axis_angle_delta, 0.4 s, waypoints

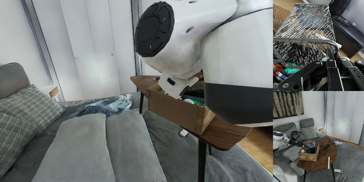R 362 118 180, 43 -79 -43, -72 -59 36, 5. Camera 43 467 332, 86 -27 -43, -32 -95 -6

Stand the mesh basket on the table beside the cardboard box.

position: -4.3 -4.8 6.8; rotation: 0.89 0.40 -0.23 41.3; gripper: 0.0
